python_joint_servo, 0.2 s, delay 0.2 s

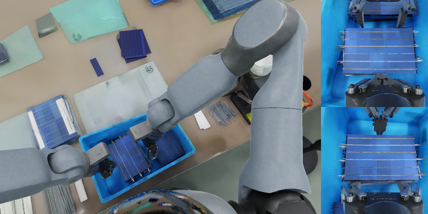R joints -130 -64 65 117 72 -22 -8, 309 -34 31, -4 31 -95, 99 12 0, 81. L joints 124 57 -58 -125 -83 22 -2, 296 81 34, 4 -29 -96, -99 -12 0, 2. Camera 91 -20 944, 36 -16 -92, -39 -92 0
right.servo_j([-2.263, -1.121, 1.137, 2.048, 1.265, -0.376, -0.138])
right.gripper.move(0.081)
left.servo_j([2.166, 1.002, -1.008, -2.182, -1.451, 0.385, -0.036])
left.gripper.move(0.002)

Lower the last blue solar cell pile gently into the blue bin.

right.servo_j([-2.271, -1.146, 1.116, 2.035, 1.270, -0.341, -0.129])
right.gripper.move(0.080)
left.servo_j([2.188, 1.005, -1.007, -2.170, -1.438, 0.358, -0.043])
